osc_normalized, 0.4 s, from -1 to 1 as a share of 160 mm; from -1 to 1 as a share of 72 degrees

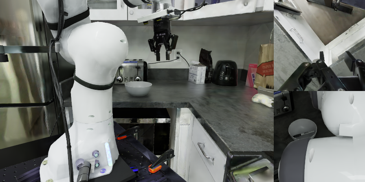R 368 116 244, -6 -16 -99, -29 95 -14, 45. Camera -149 -447 298, 54 80 -26, 83 -56 0

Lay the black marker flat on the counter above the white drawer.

[0.166, 0.660, -0.242, 0.045, -0.022, -0.004, -0.01]
